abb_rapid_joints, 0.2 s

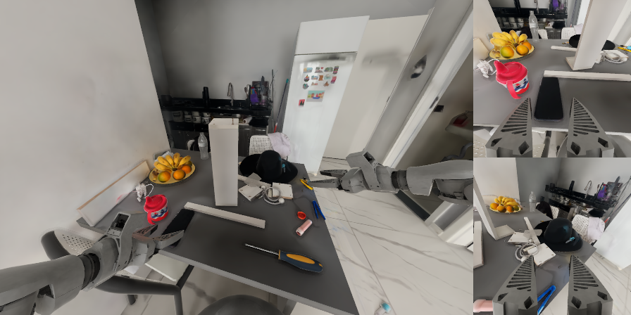R joints -87 -63 49 -125 49 -44 33, 533 -339 164, 75 41 -53, 57 -80 19, 90. L joints 135 47 -58 -161 -75 32 20, 356 274 57, 75 -17 -64, -22 -97 0, 99. Base. Camera 39 26 524, 89 -1 -46, 0 -100 0
T_ROB_R: MoveAbsJ [-86.5,-63.4,49.0,-125.2,49.5,-43.9,32.7], vmax, fine, tool0;
T_ROB_R: g_MoveTo 89.7;
T_ROB_L: MoveAbsJ [135.2,47.0,-58.3,-160.7,-74.9,31.7,20.2], vmax, fine, tool0;
T_ROB_L: g_MoveTo 98.9;
Set_base [0.0,0.0,0.0];

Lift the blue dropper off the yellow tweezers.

T_ROB_R: MoveAbsJ [-75.0,-62.4,38.2,-119.2,50.8,-47.9,27.0], vmax, fine, tool0;
T_ROB_R: g_MoveTo 90.3;
T_ROB_L: g_MoveTo 100.8;
